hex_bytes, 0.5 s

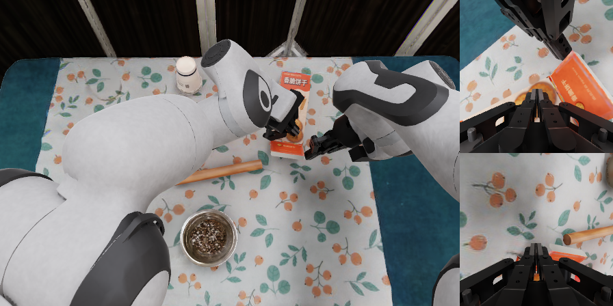R 208 763 291, -49 86 -11, -84 -50 -20, 1. L 167 767 357, 58 81 -10, -54 30 -79, 1. Camera 844, 1 93 36, 100 -1 0

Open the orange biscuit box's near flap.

7EF8107DB7F280E7F6FFA7FD8017FD800800800FFF
